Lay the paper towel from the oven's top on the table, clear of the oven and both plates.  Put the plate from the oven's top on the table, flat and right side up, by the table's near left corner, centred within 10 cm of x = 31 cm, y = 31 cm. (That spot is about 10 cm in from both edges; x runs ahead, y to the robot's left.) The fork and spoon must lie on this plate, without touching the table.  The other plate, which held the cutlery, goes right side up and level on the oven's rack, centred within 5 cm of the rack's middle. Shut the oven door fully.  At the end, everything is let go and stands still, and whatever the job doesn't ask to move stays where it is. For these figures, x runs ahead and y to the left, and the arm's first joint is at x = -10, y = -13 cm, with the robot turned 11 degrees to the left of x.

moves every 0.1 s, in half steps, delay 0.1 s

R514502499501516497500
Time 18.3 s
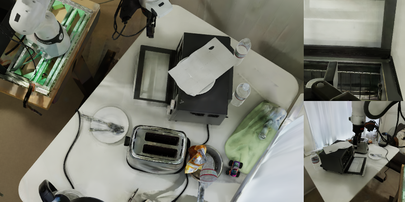C573 R501790417503600491511509599088e385689438

R527504498501532497500
R541506495502546495495
R554506494502552495495
R561506491502554495494
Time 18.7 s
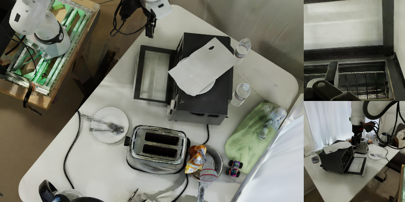C573 R503791417503600491525508596084e387689437

R563506491502556495500
R564506488502556495500
R564504488502558493500
R563504486500558494500
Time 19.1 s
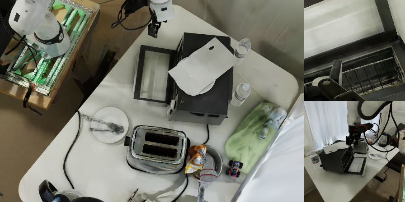C573 R509792417503600493550505586080e394689435

R563504486500556494500
R563504486500556496494
R563504486500556496494
R563504486500556496493
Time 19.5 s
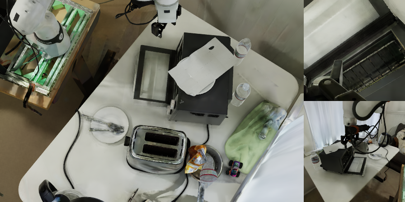C573 R516793416503600493572502569077e400690433

R563504484500556496500
R561504485500558496500
R561504485500558496500
R560504488500558496495
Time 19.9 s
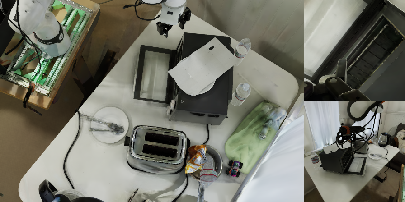C573 R523794415504600494589499547072e406692431

R560504488500556496495
R558504488501556497494
R558504490501556497500
R558504490501556497500
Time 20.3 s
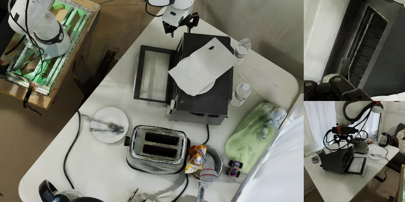C573 R530795414505600494598496520066e412694429

R557504491499556498500
R557504491499556498500
R555504492500556500500
R555502492502558499493
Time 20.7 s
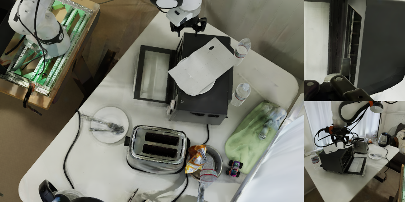C573 R537797413506600494600493493065e418697427

R556502489502558499493
R555502487499558498493
R555504487499556498500
R553504488499556498500
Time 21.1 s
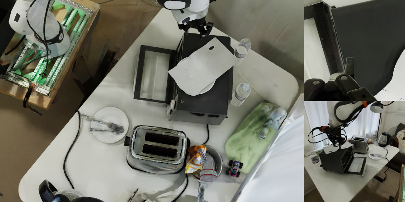C573 R544798413507600494593492465057e424700426

R553504488500556500500
R551502489500554500495
R549502488500548500495
R543502490500542500500
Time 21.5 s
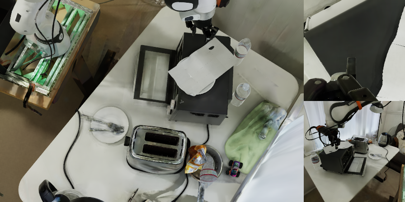C573 R551799412507600494581491442053e429703425

R531500490498530501500
R527498492498526501500
R523496493498524501500
R525496492498526501500
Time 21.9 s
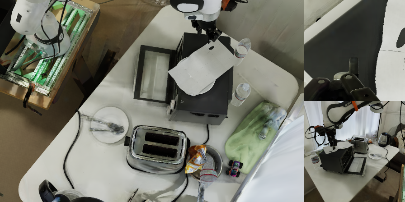C573 R555800412507600494571491430051e433706425

R525496492498526501500
R525498492498524501500
R519498493498516501500
R512496493499510503500
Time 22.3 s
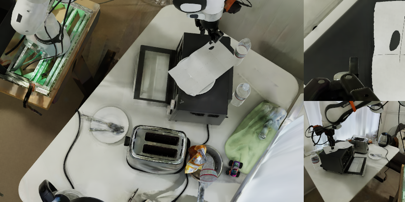C573 R557800411507600493563490423051e435708425

R509494495499506503500
R507494495499506503500
R505494496
R505494496
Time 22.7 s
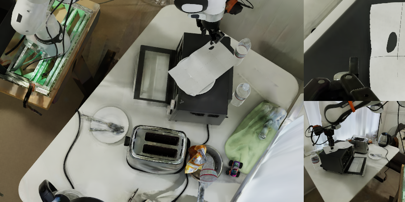C573 R558800411507600493562490422051e436708425

R503496497
R504496499
hold
hold
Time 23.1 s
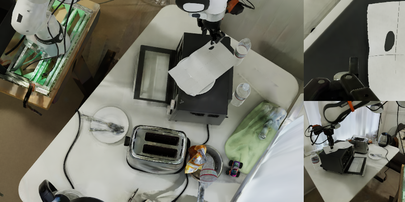C573 R558799411506600493560491421051e437709425

hold
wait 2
R497506499
R499512498
R499514498
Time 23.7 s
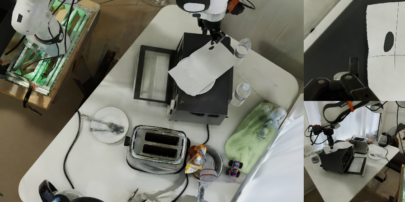C573 R559799411506600493560491421051e437709425

R500518500499498498495
R500520500499498498495
R502518499
R502520499
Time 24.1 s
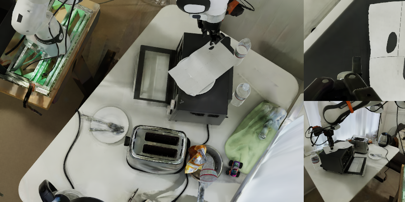C573 R558802411504600493560492421046e438710425

R504520499
R504520499
R501520497
R501522497
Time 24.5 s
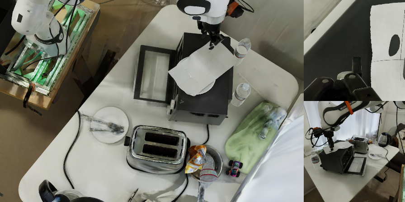C573 R559804411504600493560492421046e439711425

R501520497
R499520498499498496495
R500522500499498496495
R500518500
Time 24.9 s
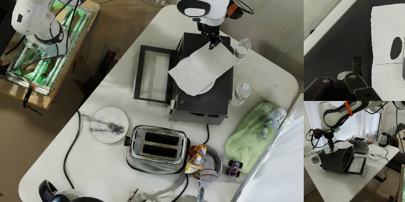C573 R559806410504600493560492421043e439711424

R500520500
R499520498
R499522498
R499524498
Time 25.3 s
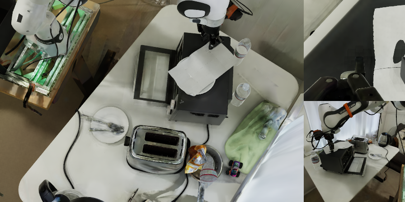C573 R559809411504600493560492421041e440712424

R499524498
R500524500
R500524500
R500524500
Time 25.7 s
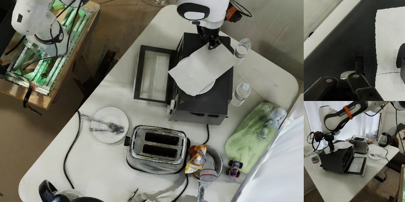C573 R559812410504600493561492421041e441713424

R500500500500500500500
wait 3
R500500500500500500492
R500498500500500500492
R500498500500500500484
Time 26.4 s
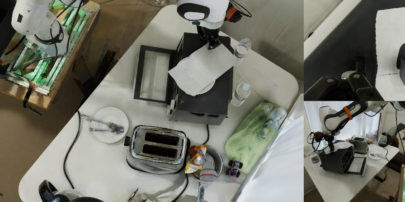C573 R559812410504600493561492421036e441713424

R500498500500500500490
R500498500500500500468
R498500501500500500476
R498500501500500500479
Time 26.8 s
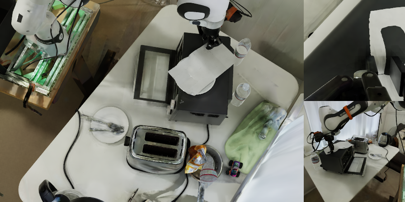C573 R559811410504600493561492421016e441713424

R497502499500500500489
R497502499500500500491
R498502501500500500491
R498502501500500500491
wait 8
R492464501
R484430502
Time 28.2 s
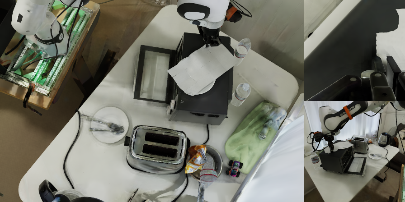C573 R559811410504600493561492421009e440713424

R463392504
R444364505
R425376499502498499491
R411400492502494499491
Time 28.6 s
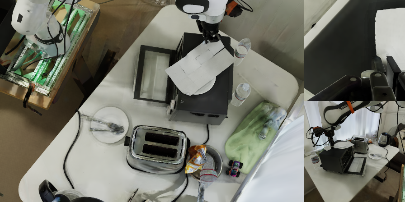C573 R556799410504600492560491421009e436708425

R402428484504492500491
R395452472504490500491
R392466465504488500491
R391472463504488500491
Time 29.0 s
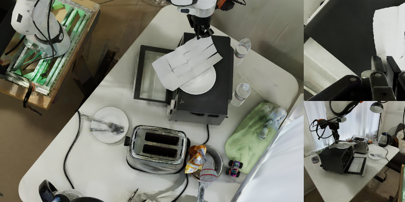C573 R545789407503600491561491421009e425700427

R417478474506488498491
R420482477505488496491
R420488475504488494491
R411490470504486494491
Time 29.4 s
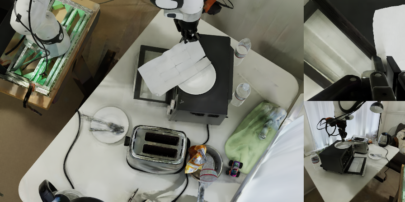C573 R532786402501600491564492423009e415695427

R427490477503488492491
R424492476503488492491
R420496475503488492491
R412500472503488492491
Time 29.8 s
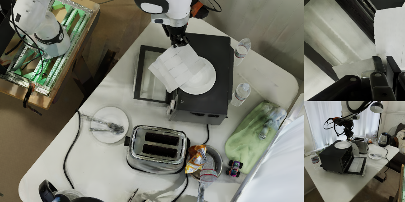C573 R521786397502600492566493426009e406692429

R429498476503488492491
R428496474503488492491
R425496471503488492491
R416498466503486492491
